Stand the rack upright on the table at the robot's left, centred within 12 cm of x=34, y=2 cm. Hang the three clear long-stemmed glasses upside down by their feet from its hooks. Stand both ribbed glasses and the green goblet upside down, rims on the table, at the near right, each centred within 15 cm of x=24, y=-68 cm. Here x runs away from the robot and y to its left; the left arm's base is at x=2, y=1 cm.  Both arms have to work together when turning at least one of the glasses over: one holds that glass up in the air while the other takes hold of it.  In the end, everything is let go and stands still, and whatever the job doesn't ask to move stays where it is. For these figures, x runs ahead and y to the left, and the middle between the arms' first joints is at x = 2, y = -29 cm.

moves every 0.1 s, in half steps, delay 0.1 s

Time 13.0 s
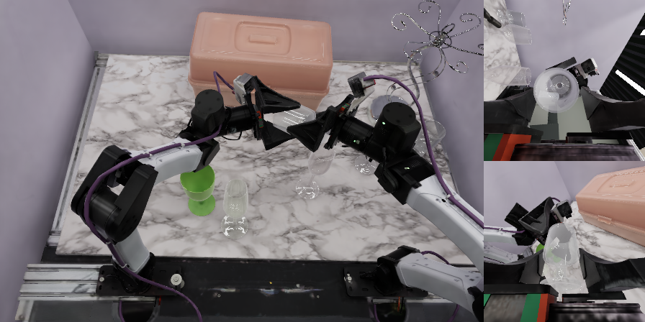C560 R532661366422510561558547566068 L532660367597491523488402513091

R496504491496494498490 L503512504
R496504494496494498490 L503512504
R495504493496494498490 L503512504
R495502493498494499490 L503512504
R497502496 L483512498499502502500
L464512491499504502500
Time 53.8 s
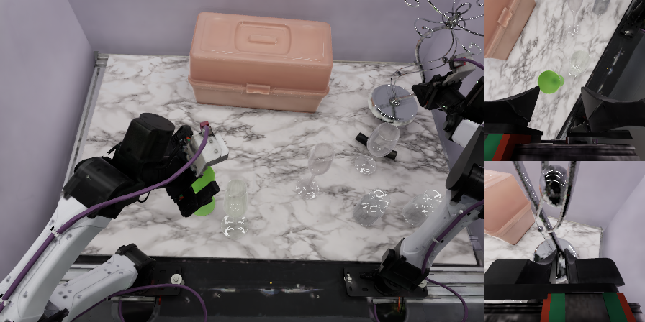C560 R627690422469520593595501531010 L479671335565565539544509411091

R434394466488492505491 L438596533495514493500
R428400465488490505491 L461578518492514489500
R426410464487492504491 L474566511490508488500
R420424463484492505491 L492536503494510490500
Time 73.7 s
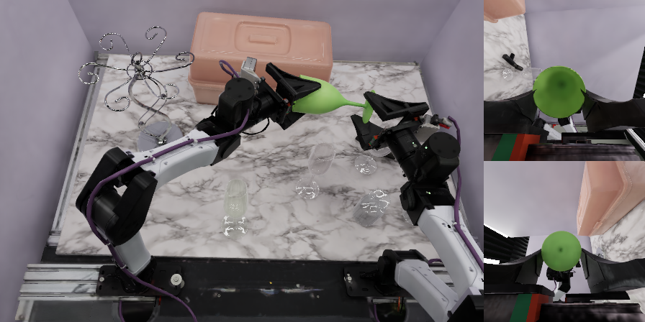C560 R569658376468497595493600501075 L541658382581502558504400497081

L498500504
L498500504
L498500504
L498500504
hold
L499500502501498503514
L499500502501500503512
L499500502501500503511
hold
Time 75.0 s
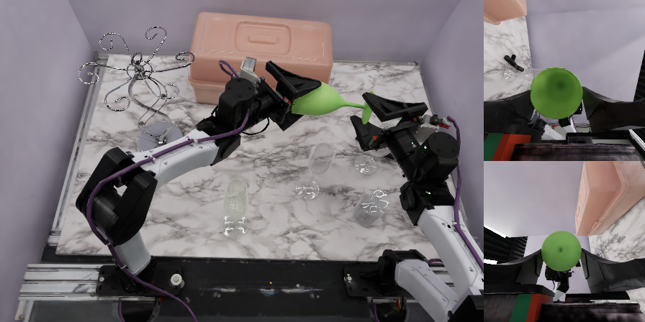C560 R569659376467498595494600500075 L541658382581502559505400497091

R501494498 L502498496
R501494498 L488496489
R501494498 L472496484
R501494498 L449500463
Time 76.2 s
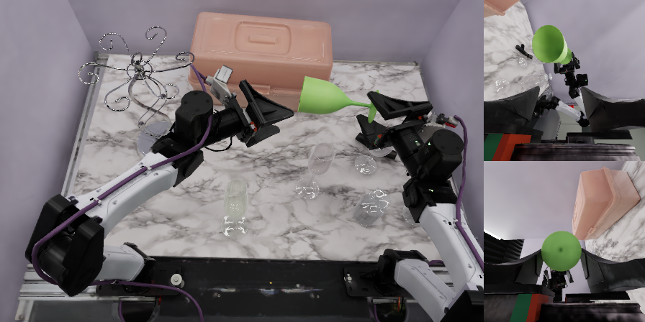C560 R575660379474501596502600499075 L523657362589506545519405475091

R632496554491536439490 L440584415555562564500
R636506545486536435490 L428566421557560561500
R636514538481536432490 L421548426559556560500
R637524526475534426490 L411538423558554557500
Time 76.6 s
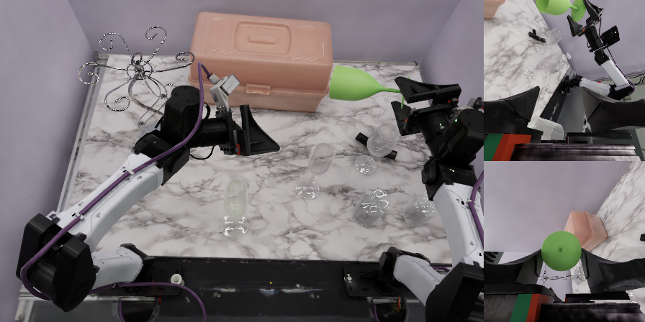C560 R595658387494508600527596494075 L514664352594523525534425444091

R638530517469534424490 L406536420558552559500
R633538503462530420490 L404540415556552558500
R627544493457526417490 L406542411553554559500
R613556477451516416490 L413548415550556555500
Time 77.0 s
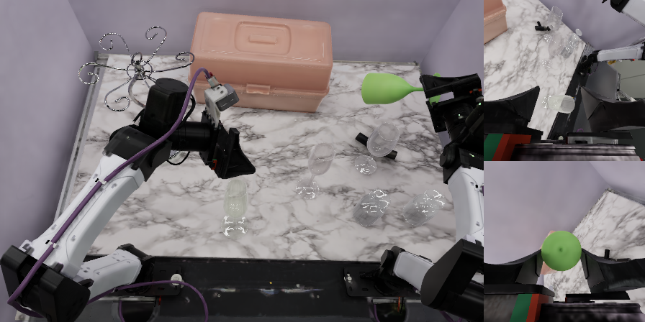C560 R615661390515518597555580477075 L502663343590539517534459415091

R603562465446508416490 L419550425547556553500
R585572449442496421490 L432558445540548550500
R571576440438486423490 L441562456532542548500
R556578430441476431490 L458556467521532538500
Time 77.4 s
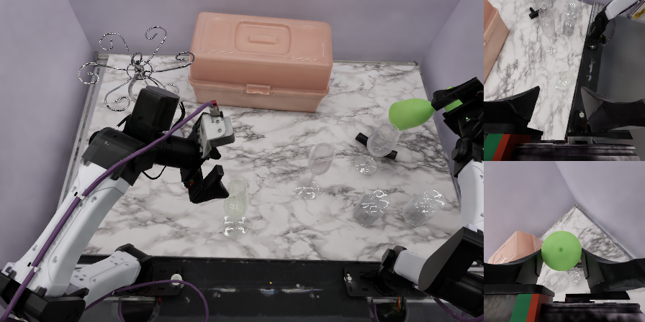C560 R629670386529531591578548459075 L492665334583555510517491402091

R546578423442468439490 L473546475512526529500
R534574421449466454490 L484532483503516520500
R519572420455462466490 L490524488496508512500
R509562430466470478490 L496518491494504508500
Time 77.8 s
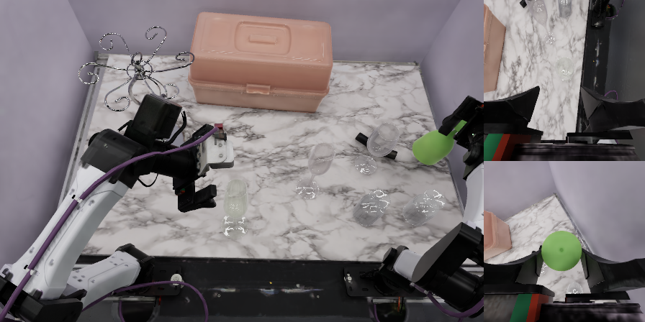C560 R639679375533544583590513458075 L488670332577564507506504400091

R502554438475478487490 L497516492490502506500
R493538461485484494490 L497516492490502506500
R487526478489486499490 L499514493489500503500
R483518489495488502490 L500510496492500503500
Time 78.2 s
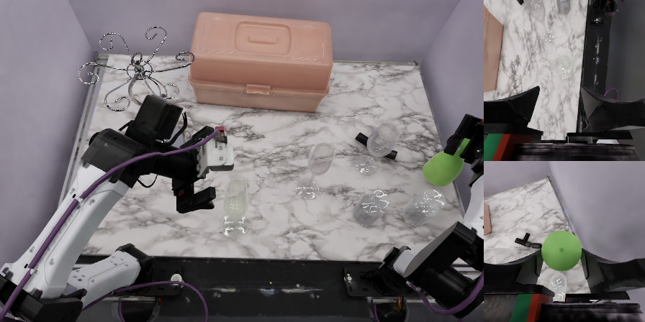C560 R642684368531551580593501463075 L487671331575566506505503400091

R484516492496490503490 L500506496
R486514493495494504490 L502504496
R487514491495494504490
R488512492495496504490
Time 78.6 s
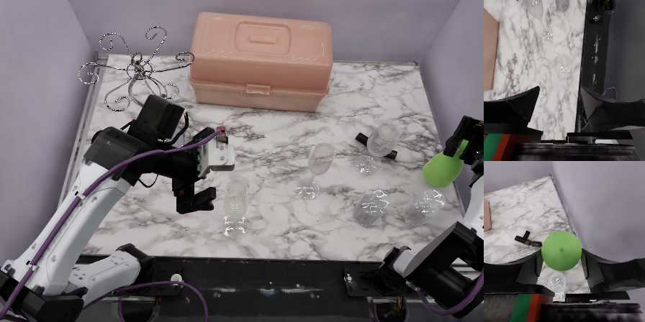C560 R642685367529551581594501466075 L487671331575567504505501400091

R492510494
R496506495
R498504499
hold
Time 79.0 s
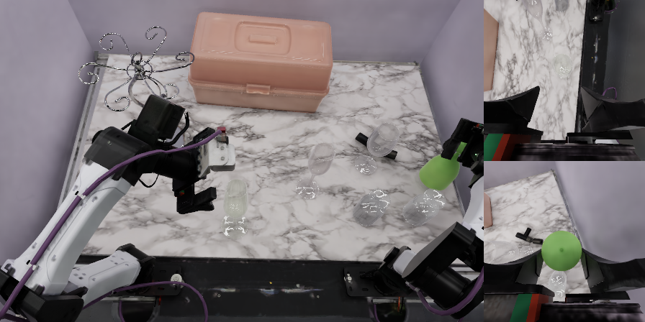C560 R640686366526553580595502468075 L487671331574567504504501400091

hold
hold
hold
R502516496496500500490 L520508513504496497500
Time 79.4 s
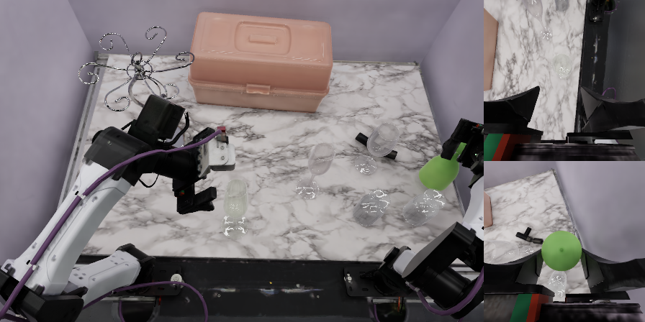C560 R640686366526553580595502468075 L487671331574567504505500400091

R501534494491500500490 L542516524505490494500
R501544494491500500490 L555530519505494494500
R504546497493502501490 L558534518506494496500
R504542500494502499490 L551530519508494497500
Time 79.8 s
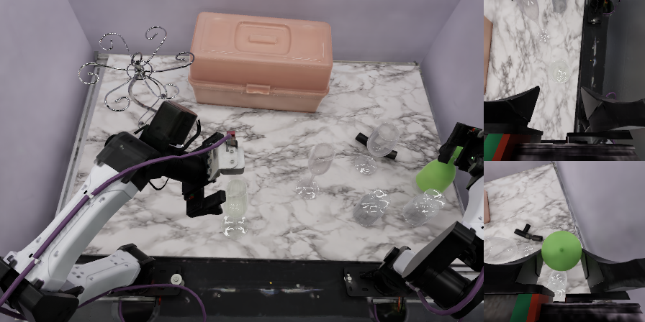C560 R639691365525556579595502468075 L493676330575566502504498400091

R508538502496502498490 L545528518508494497500
R510526503 L535522520507494499500
R513514505 L528518521507494499500
R511506505 L522512518507496499500
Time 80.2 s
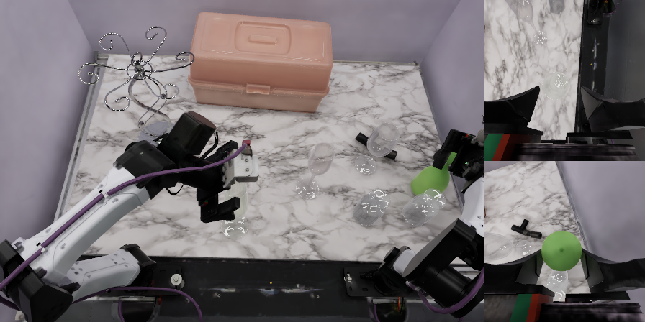C560 R638696364524558578595503468075 L499682329575566500503497400091

R511506505 L517514515507496499500
R509506505 L511508513507496499500
R511506505 L508502515507496499500
R510506503 L505498516507496499500
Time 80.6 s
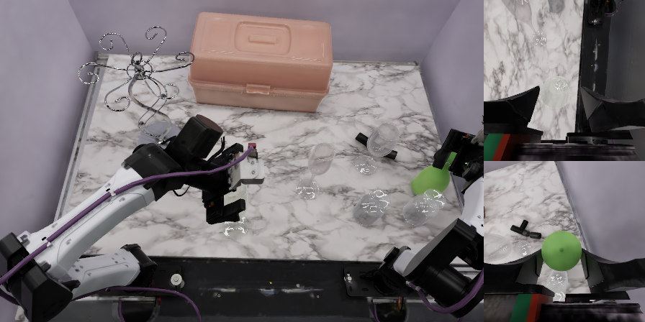C560 R639696364525558578595502468075 L501684329575567500503497400091

R508506502 L503496515507496499500
R503506499 L502496514507496499500
R499506497 L502496514507496499500
R497506496 L501496512504496500460
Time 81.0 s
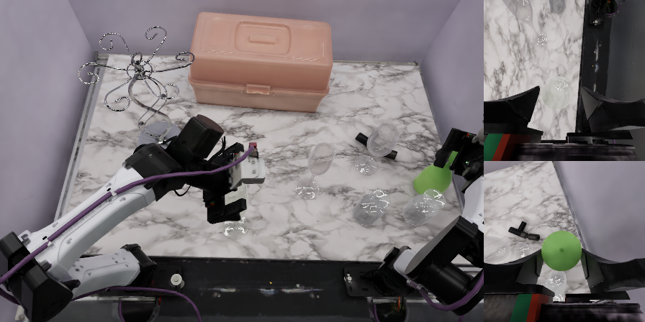C560 R640696365526557578595501468075 L501684330575566501503498400091

R497504496 L501496507504498500460
R497506496 L500498504502500501460
R497506496 L501498503501500498460
R497504496 L501498503500500500460
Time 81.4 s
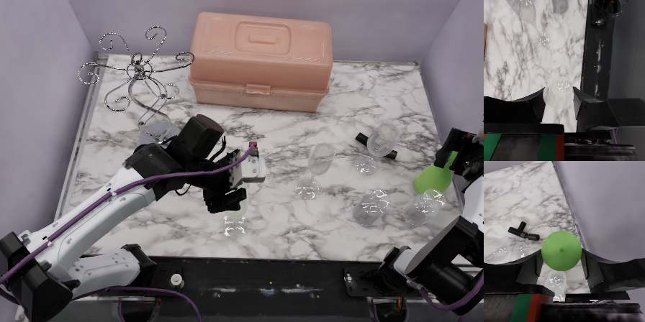C560 R640696365526557578595501468075 L501684331575567503505500400053

R497504496 L501498503500500500460
R497504496 L502498501500500500460
R497504496
R497504496
R497504496
R497504496
R497504496
R497504496
R497504496
R497504496
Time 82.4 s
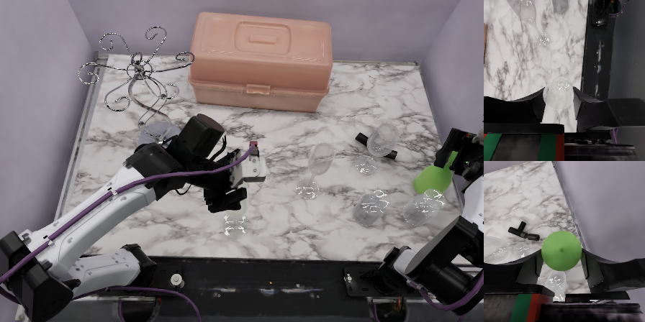C560 R640696365526557578595501468075 L502684331574567503505500400053

R496504498
R497504496
R499504497
R499504497
R498504499
R498504499
R498504499
R498504499
R498504499
R498504499
R498504499
R498504499
R498504499
R498504499
R498502499497500501517 L494482495499502502490
R498502499497500501517 L488464489495502504490
R498502499499500502516 L497438510515506501490
R504488509505498498500 L509424531534512495490
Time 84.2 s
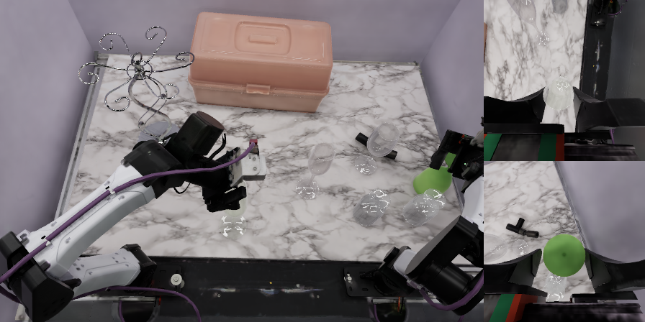C560 R639699363525562575594502466090 L501680331574567503505499400053

R501466507508498497500 L514430552563520492490
R495458497504496500500 L515438568583526491490
R489430490505498503500 L514438574601530487490
R490396488511498501500 L516424578616532479490
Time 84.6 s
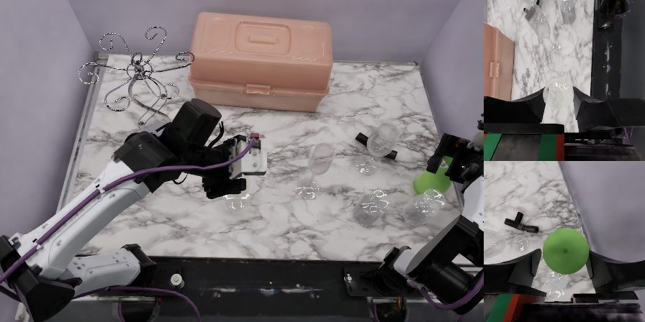C560 R638701361523566572594504466091 L502671336576563513498522402053

R469378500520498508500 L516418569626534473490
R443384507525496517500 L516414560631534468490
R401408510525494535500 L512418556630530470490
R373424511523492548500 L506418555628524469490
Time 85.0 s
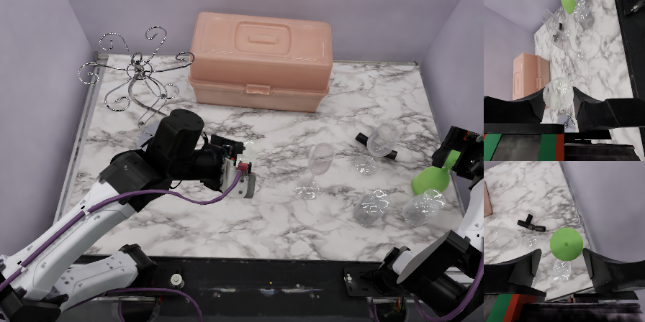C560 R634689359521564574594508466091 L502665343585545527488566426053

R351428514523488557500 L505424547617522473490
R345426513522488558500 L505428543607520476490
R348422512520490562500 L502446539582514484490
R349420510519490564500 L499464538562508489490
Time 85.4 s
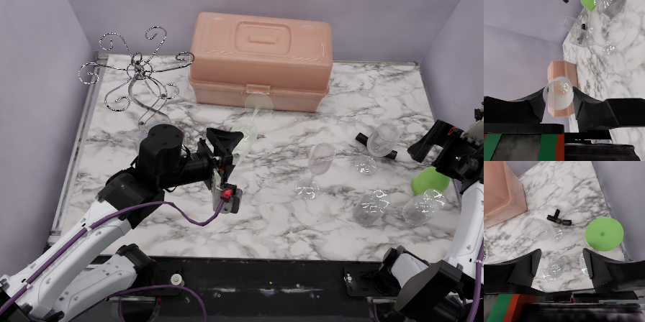C560 R613684360501563578591532473091 L501662349590524535490592461053

R352416512515490566500 L501470525545506492490
R356412514513490567500 L502476514532504494490
R356406523510490568500 L504476506525504495490
R357400528508490567500 L503478504522504493490
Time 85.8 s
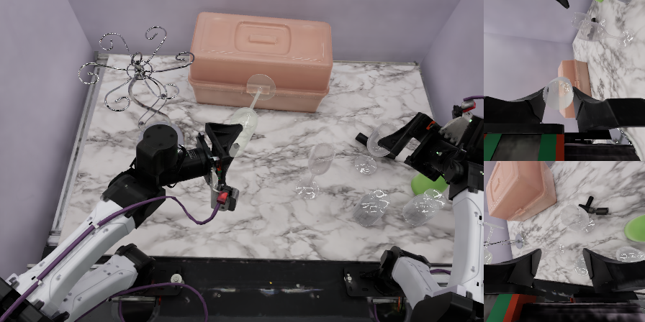C560 R591679360478559578580556479091 L501661353591518536491596475053

R357394537508490567500 L501480503519504494490
R359388547507492564500 L501482503516502495490
R359386551507492564500 L501484503515502497490
R359390551503494564500 L501482503512500495490
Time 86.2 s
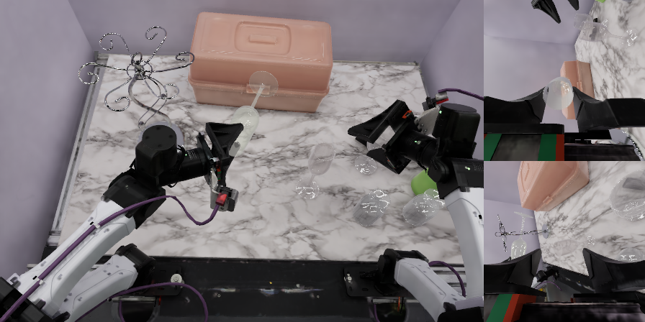C560 R568670362455552572562576483091 L502660353592516536492597479053

R357392541501496564500 L499486502509500496490
R356390532499496563500 L499490502
R356386518502494562500 L497496501
R358388510500494561500
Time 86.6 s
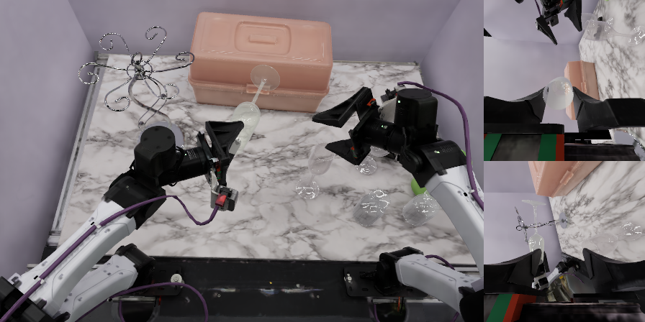C560 R545666364438547562543587478091 L502658353593512536493598484053

R371404506500496556500
R384412503500498552500
R409430503503498542500 L500504500
R428452501504498531500 L500504500
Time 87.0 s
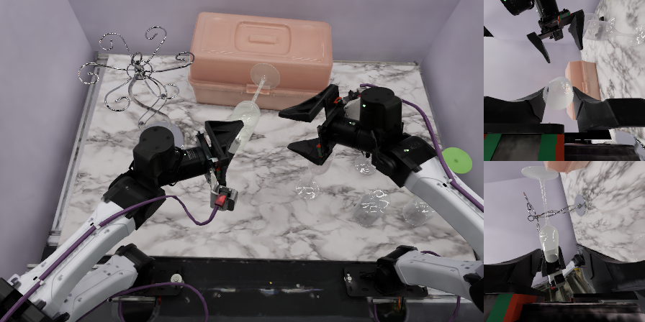C560 R524662361425538555527592473091 L502658353593511536494599485053

R457460505506500523500 L500504500
R478466509507502517500 L500504500
R492464512509504514500 L500504500
R496464512510504512500 L500504500
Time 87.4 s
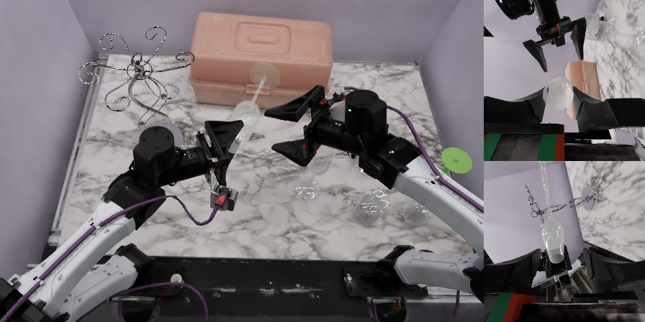C560 R518660360422534553521593471091 L502658353593511536494599485053

R495466509510502512500 L500504500
R495466509510502512500 L500504500
R496470507508500511500 L500504500
R498478504505500507500
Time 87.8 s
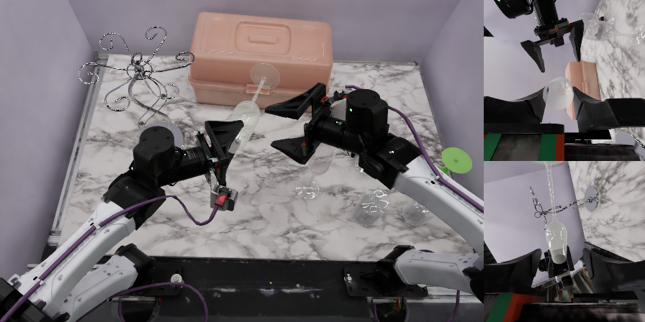C560 R517658361422531554519594473091 L502658353593511536494599485053

R499486502
R500492500
R500494500
hold
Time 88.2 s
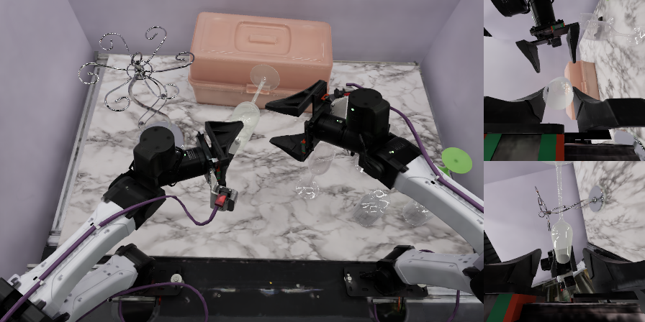C560 R517657362421528555516595474091 L502658353593512536493598484053

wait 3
R484496510504502502500
R465494520505502503500
R447502525
R434506527503500504500
R441502524
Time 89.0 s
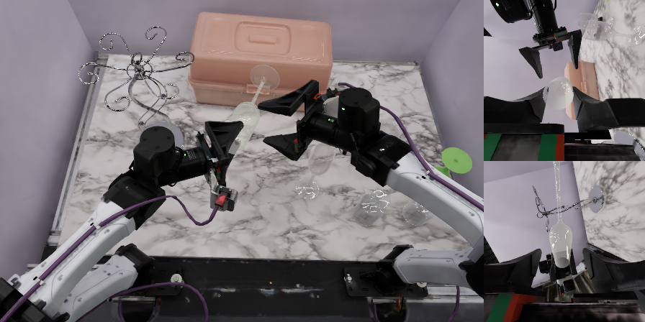C560 R512659364421529554517595474091 L502658353593512536493598484053

R447492520504502505500
R458484517506502505500
R463482515506502505500
R469484511505502503500
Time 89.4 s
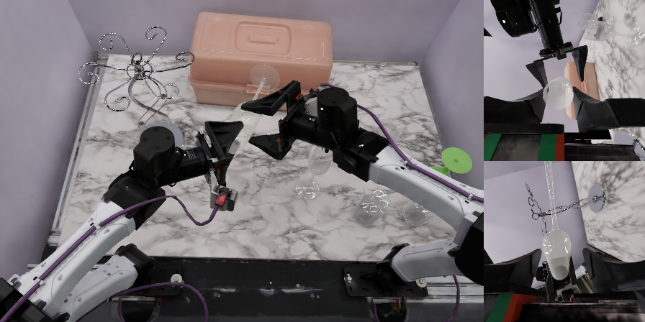C560 R505662366421530553517595473091 L502658353593512536493598484053

R473490509
R479488505
R487486504
R493486505
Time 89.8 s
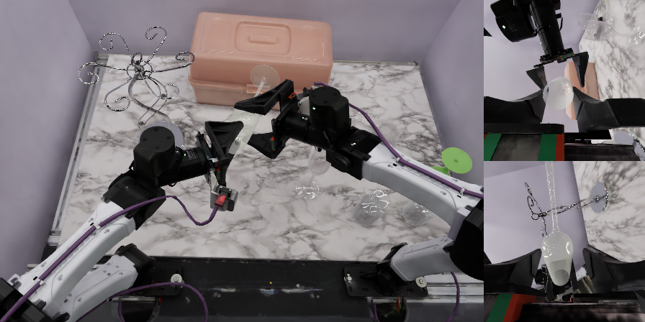C560 R502662366421530553518595473091 L502658353593512536493598484053

R493484505
R493486505
R493484505
R494486504503500504460
R495490502503500504460
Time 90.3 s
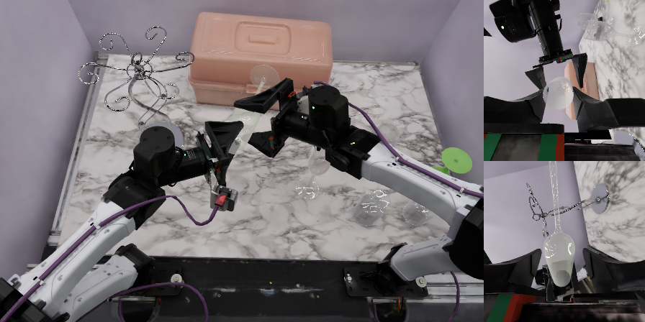C560 R501661367421529554517595474086 L502658353593512536493598484053

R498498499502500501460
R498500499502500501460
R498500499502500501460
R498500499500500500460
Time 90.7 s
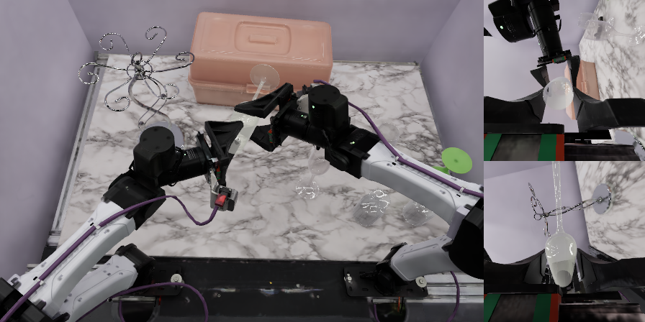C560 R501661367421528554516595475060 L501658353592512536494598484053

hold
hold
L500500500500500500540
L500500500500500500540
L500500500500500500538
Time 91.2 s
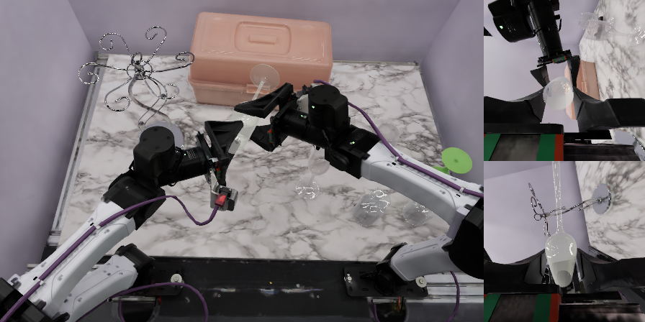C560 R501661367421528555517595475060 L501658353592512536494599484071

R504496502
R505492503 L500506500
R505492503 L500506500
R505492503 L500506500
R505492503 L500506500
R504492502 L500506500
R503494499 L488512485494506504500
R503494499 L477520470490512506500
R503494499 L455524448487520507500
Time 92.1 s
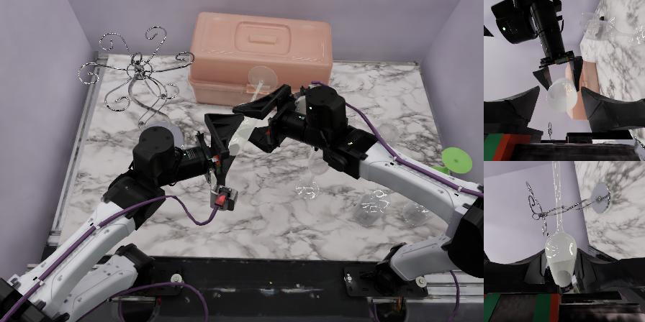C560 R500662367421529554517595474060 L501658353593511536494599484091

R503494499 L439526431486526506500
R503494499 L417510446485510499500
R503494499 L405496462481496493500
R497480501527494500490 L400480489472476479500
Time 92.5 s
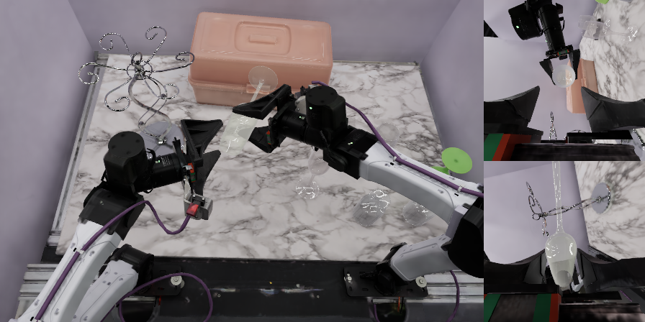C560 R500662367421529554517595474060 L489655347593510536495599485091

R492464498553486498490 L401470510461462467500
R487460498583484491490 L406464517455454452500
R488466496605486484490 L408456522453448442500
R489486495616494476490 L409448523458446433500
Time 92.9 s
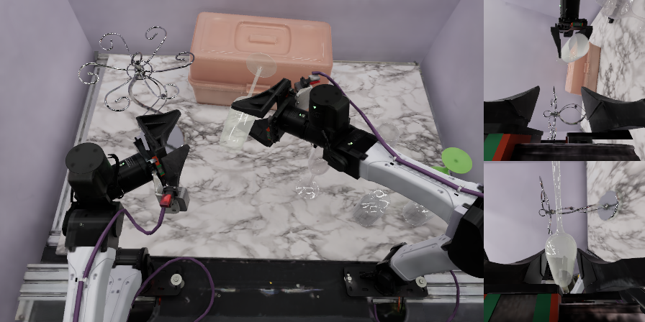C560 R499657368419518556518598496060 L472649349583502556514596476091

R491496495622504473490 L408444527459444427500
R492494494625514472490 L405444528465442419500
R494492495625524472490 L402446529468440414500
R497494501620540472490 L400450523473442408500
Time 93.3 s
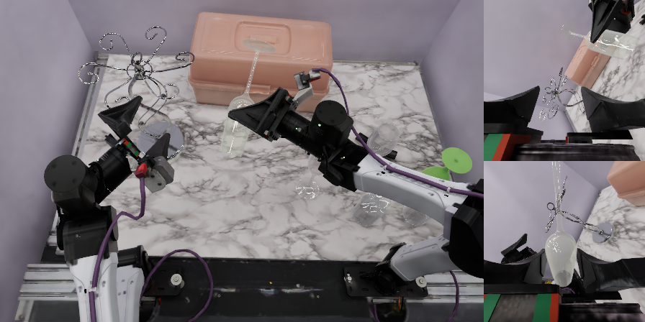C560 R498656367419496559529584546060 L459640353564490577549581469091

R502498505617552470490 L400452520479442406500
R492516507603560465490 L395454516485444402500
R486530506592568464490 L396456514491446399500
R449546503571562462490 L394458509497448397500
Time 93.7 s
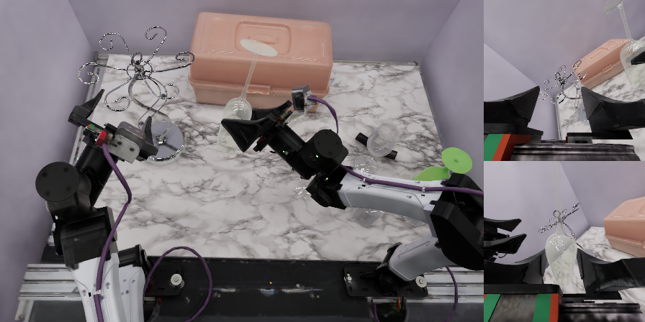C560 R495655365428473564549546574060 L446634355535479591584551480091

R418564498556556461490 L393460506502450395500
R380570493537542463490 L393464503509452395500
R356558491527532469490 L389470502514452395500
R348552485519520476490 L389476497520454396500
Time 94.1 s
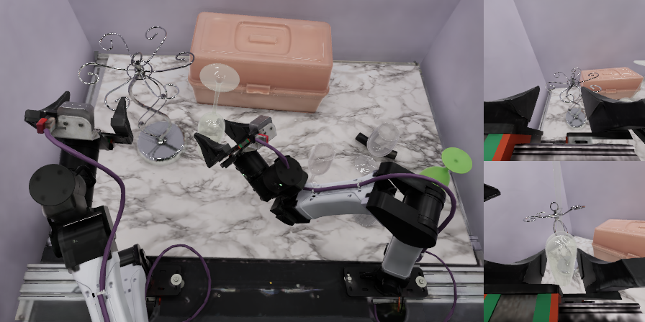C560 R480665364436467570569516571060 L433627355501470595600508501091

R345558479511512479490 L387478492525454398500
R360568475506506480490 L388484485531456404500
R372578473502502479490 L390490482533456409500
R399576473499500479490 L399496482531460422500
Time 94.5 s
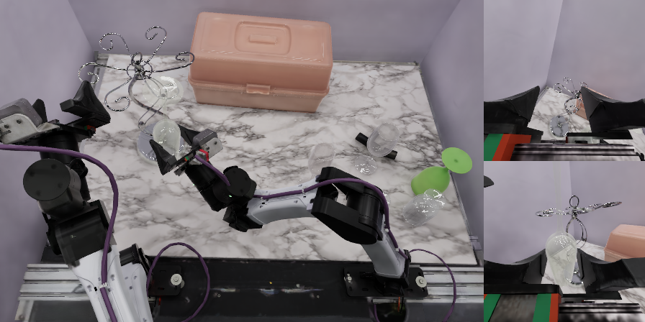C560 R456668361438464570573508568060 L419624354467468589590462520091

R416566475500498482490 L410500483530464432500
R447556482499498484490 L428506488522470448500
R467546485498500486490 L444512491515478463500
R481544488498500486490 L462510494507486477500
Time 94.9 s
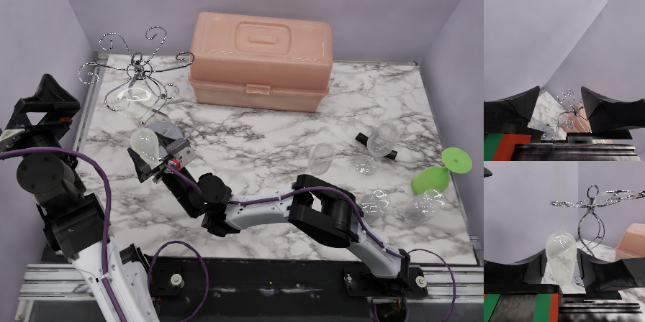C560 R445673358437464569572506569060 L408624352444470578571435526091

R486540488497500487490 L474510498503490486500
R484540487497498487490 L484508501500494491500
R484540487497498487490 L490508502499496493500
R484538487497498487490 L491510504498496495500
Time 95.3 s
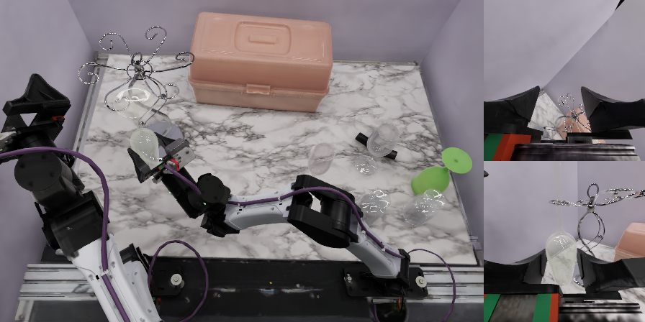C560 R445673358437465570573506568060 L405624351439471574566429527091

R488532489498498490490 L491510504
R494518495499500493490 L493510505
L495508504
R503492504 L499504502
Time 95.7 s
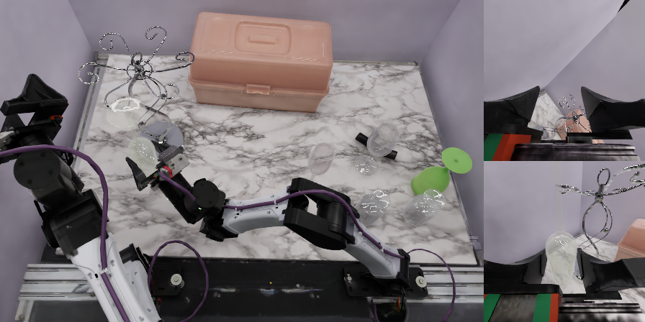C560 R443679356434470569572502569060 L404625351437473573564428528091

R504490505
R504488505
R503490504 L503498499
R503490504 L503498499
R503490504
R504492502
R504492502
R504492502
R504492502
R504492502
R504492502
R502492501
R502492501
R503492499
R503494499
R501494498
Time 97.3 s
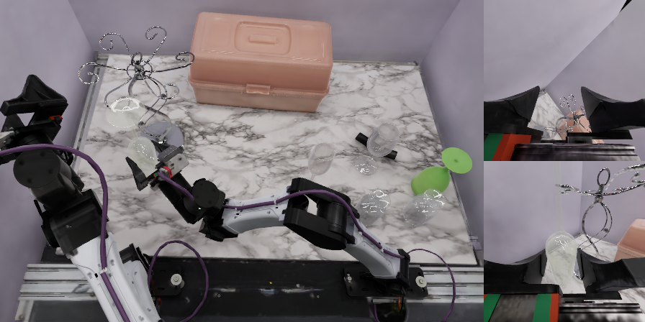C560 R443679357435470569572502569060 L403625351437474573563428529091

R502496501
R502496501
hold
R498502517
R496508534497500496490
R500502552496502498490
